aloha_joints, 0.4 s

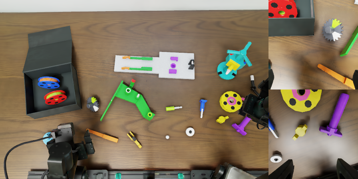R joints -24 80 62 -70 -4 4, 214 -336 150, 4 4 -100, -47 -88 -6, 51. L joints -6 0 20 -62 -8 -11, 149 260 130, 75 8 -66, 15 -99 5, 92. Camera 42 40 915, 33 2 -94, 0 -100 -2
[-0.108, 0.000, 0.350, -1.076, -0.140, -0.184, 1.00, -0.420, 1.395, 1.076, -1.230, -0.066, 0.075, 0.55]

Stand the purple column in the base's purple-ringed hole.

[-0.108, 0.000, 0.350, -1.076, -0.140, -0.184, 1.00, -0.558, 1.760, 1.292, -1.290, -0.065, 0.131, 0.54]
